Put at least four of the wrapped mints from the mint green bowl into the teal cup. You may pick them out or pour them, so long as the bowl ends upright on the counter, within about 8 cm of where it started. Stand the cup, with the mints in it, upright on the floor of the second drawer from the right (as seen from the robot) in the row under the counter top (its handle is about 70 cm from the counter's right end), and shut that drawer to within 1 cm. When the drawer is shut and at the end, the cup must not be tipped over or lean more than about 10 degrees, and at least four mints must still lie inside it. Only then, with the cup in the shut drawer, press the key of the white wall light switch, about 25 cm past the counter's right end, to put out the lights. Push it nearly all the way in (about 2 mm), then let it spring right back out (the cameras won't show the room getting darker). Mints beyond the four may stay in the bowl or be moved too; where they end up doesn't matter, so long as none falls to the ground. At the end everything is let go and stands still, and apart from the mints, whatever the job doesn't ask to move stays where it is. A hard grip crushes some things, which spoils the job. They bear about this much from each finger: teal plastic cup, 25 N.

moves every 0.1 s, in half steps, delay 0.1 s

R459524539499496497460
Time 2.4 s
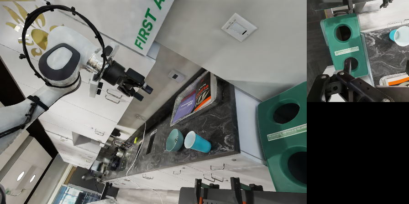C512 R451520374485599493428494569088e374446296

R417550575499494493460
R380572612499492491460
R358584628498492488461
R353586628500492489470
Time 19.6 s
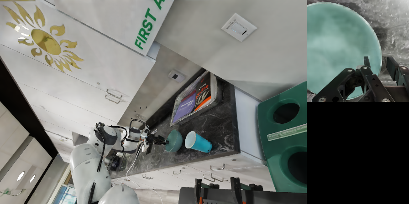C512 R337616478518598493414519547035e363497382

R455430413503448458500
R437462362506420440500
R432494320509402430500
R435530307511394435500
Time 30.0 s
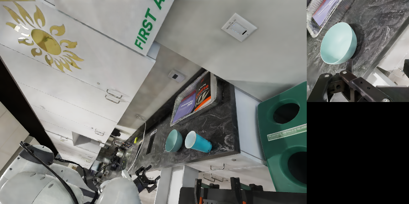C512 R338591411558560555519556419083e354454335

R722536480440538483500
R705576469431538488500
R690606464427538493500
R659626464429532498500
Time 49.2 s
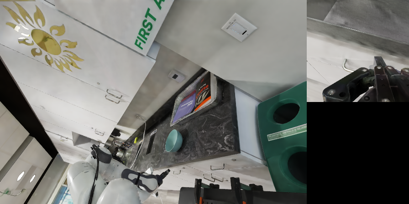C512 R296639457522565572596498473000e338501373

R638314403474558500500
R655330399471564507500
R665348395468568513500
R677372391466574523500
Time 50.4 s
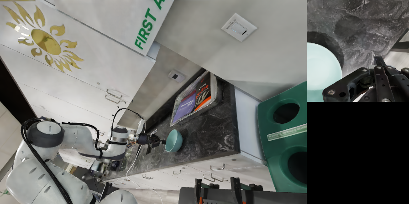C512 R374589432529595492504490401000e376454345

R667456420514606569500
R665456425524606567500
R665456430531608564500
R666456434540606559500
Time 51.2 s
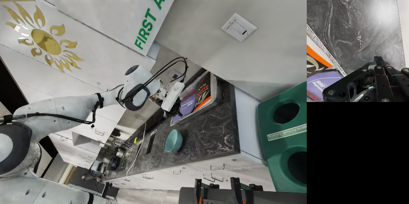C512 R434575416466590527416484448000e391448325

R671462456554594526500
R675468467552588516500
R680476475548584510500
R688490489543576501500
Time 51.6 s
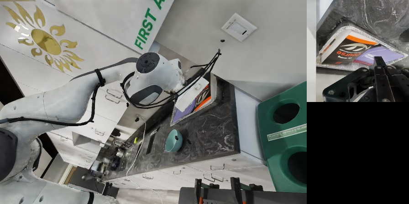C512 R463568410478573565402481489000e396448321

R697502502538572492500
R706516512532566486500
R711526521527562479500
R713534526520558474500
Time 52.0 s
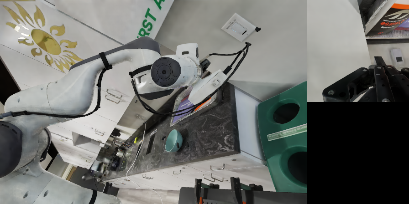C512 R492563410508555583404483521000e403452325

R717540528516556468500
R698542526510548467500
R679542520507542468500
R620542510501528478500
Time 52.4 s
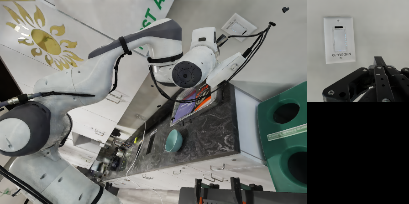C512 R522563415537540584410493543000e415459334

R570538500496518489500
R531532494494512498500
R514522488496510500500
R506518485496510500500
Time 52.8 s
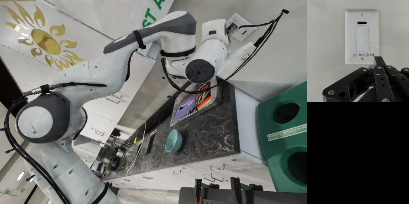C512 R534565417546536582413499549000e421466340

R501520483495510502500
R497520488495506502500
R494516493
R492510499
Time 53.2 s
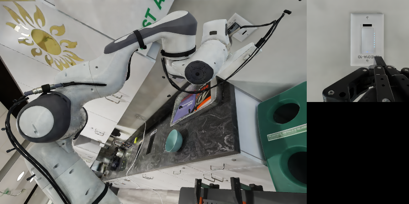C512 R535567415549537579415500552000e421466340

R494506499
R494502498
R497498497
R497498497
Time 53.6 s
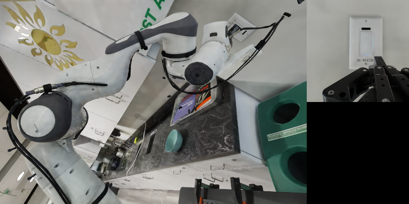C512 R535568416549538579415500552000e421466340

R499496497
R496496498
R496496500
R496496500
R497496501
R497496501
R497494501
R509518508
R523540518
R535562526
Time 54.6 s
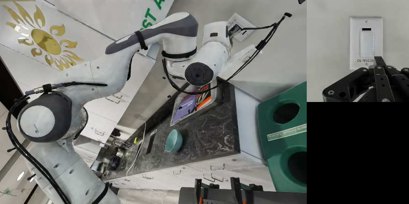C512 R535569415549538579415500553000e422467341

R550578535
R553568543
R555554545
R550534546
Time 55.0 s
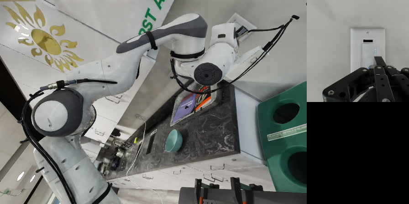C512 R537576418548539579415500552000e425472344

R546518544
R542512540
R539510536
R535514535
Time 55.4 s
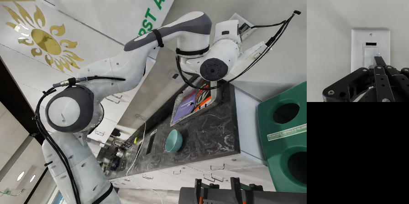C512 R541577423548537580414502551000e428476347

R534516532500504504500
R530518526500504504500
R524518519500504504500
R522518516500504504500
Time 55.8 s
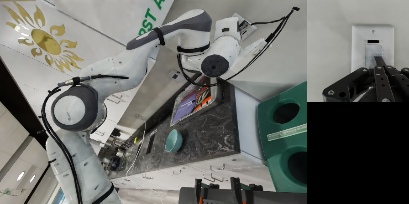C512 R543577426548536580414502551000e429478348

R519518512499504506500
R517516512499504506500
R517516512499504506500
R514514513
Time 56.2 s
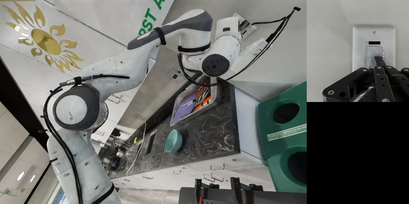C512 R544578426548537580414501552000e430479348

R510510511
R508504512
R505500513
R505496513
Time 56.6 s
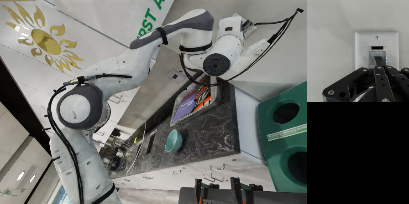C512 R545580426549538578415499553000e430480349

R504496515
R504494515
R504494515
R504494515
R504494515
R504494515
R504494515
R494494498
R484494482
R474492465500498496540
R463488449502498496540
R452478434502498496540
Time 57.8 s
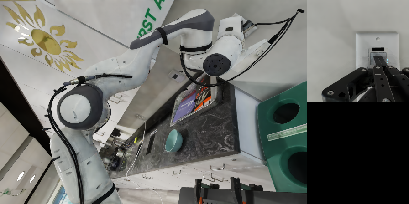C512 R545581425549539578416499554008e430480349

R443464425502496496540
R435454418502496494540
R429448417502496494540
R423450415502496494540
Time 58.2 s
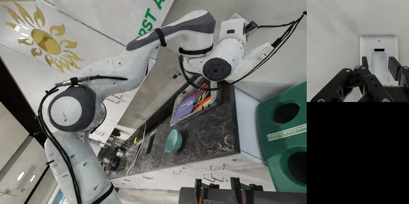C512 R542579416550540577416499555049e428475346

R421452416502494496539
R428460434502494496530
R440468452502492494520
R448476469502492494512
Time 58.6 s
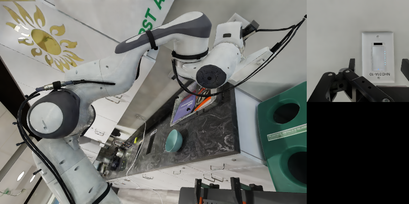C512 R538575409551540576417499556086e425470342

R455484478502492494500
R459486480502492496500
R460486481502492496500
R466488479501494498500
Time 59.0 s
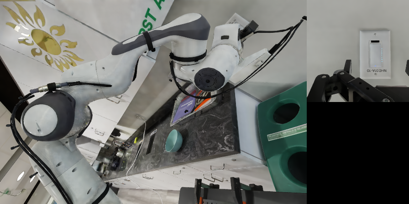C512 R536574408550538578416500554088e423468340

R470496478
R475506483
R482514490
R491514496
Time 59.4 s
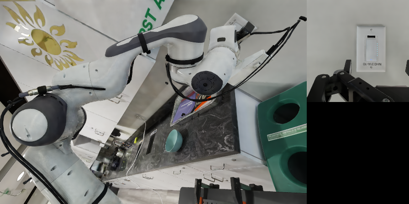C512 R532572406549537579415500553088e421465338

R499510502
R505506504
R507504505
R507504505
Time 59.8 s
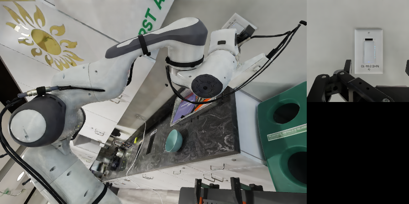C512 R531573405548538579415500552088e421465337

R507504505
R507504505
R507504505
R507504505
R507504503
R506506502
R504504502
R503504499
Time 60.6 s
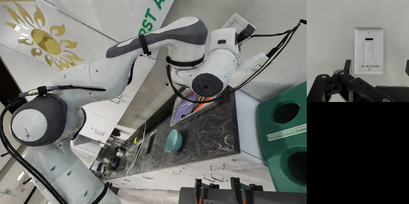C512 R532573406548538579415500552088e421465338

hold
hold
hold
hold
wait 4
